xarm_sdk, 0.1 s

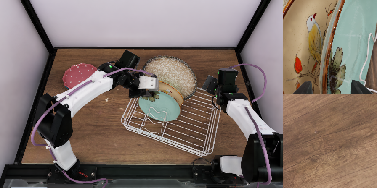R 365 -340 158, 72 -22 -66, -40 -90 -15, 88. L 310 -20 193, 12 -64 -76, -97 7 -22, 31. Camera -178 7 935, 54 1 -84, 0 -100 -1
right.set_servo_cartesian([364.5, -339.7, 157.7, -167.4, -47.8, -33.5])
right.set_gripper_position(850)
left.set_servo_cartesian([310.2, -19.7, 192.7, -163.8, -38.2, -104.2])
left.set_gripper_position(303)

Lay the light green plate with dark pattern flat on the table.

right.set_servo_cartesian([364.7, -339.7, 158.0, -167.3, -47.8, -33.5])
left.set_servo_cartesian([319.0, -22.3, 177.6, -164.8, -36.9, -101.2])
left.set_gripper_position(312)
